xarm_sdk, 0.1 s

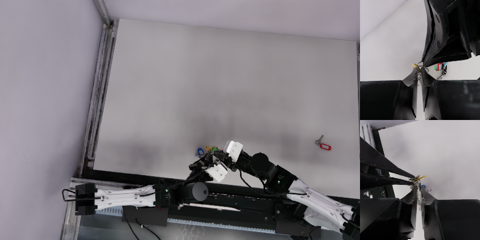R 180 59 206, 33 89 -31, 94 -34 1, 1. L 166 87 213, 82 -49 -28, -56 -76 -32, 3. Camera 11 173 1369, 23 3 -97, 11 -99 0
right.set_servo_cartesian([180.4, 58.6, 206.4, 178.8, -72.0, 71.0])
right.set_gripper_position(13)
left.set_servo_cartesian([165.7, 86.7, 213.4, -131.0, -64.9, -82.7])
left.set_gripper_position(33)

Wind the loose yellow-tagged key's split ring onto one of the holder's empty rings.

right.set_servo_cartesian([180.6, 58.6, 206.4, 178.9, -72.1, 70.9])
right.set_gripper_position(0)
left.set_servo_cartesian([166.0, 87.5, 212.3, -129.8, -63.6, -84.3])
left.set_gripper_position(0)
